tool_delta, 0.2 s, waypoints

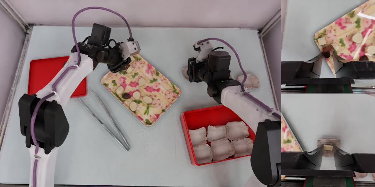R 224 717 356, -21 65 73, 96 0 28, 34. L -78 714 385, 59 75 29, 33 10 -94, 34. Camera 750, 0 94 33, 100 0 0

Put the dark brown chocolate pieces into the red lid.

R501502500499500500489 L495500501501499499499
